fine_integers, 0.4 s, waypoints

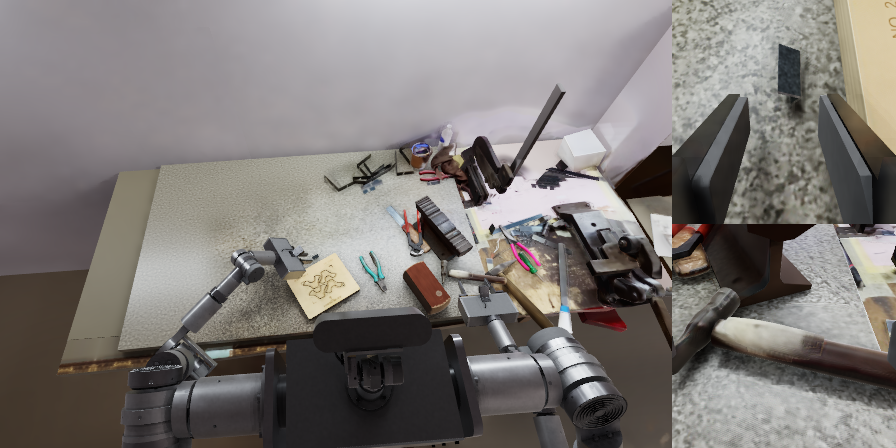R 360 -416 85, 91 1 -41, 2 -100 2, 80. L 528 136 29, 31 -62 -72, -89 -45 0, 25. Camera -95 45 1246, 53 -2 -85, -7 -100 -2
36016,-41644,8499,26255,425,17085,8000,52816,13632,2943,22113,-13627,8934,2512

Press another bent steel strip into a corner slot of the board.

36152,-41667,8693,26257,426,17083,8000,53268,12564,2177,22041,-13600,9042,2375
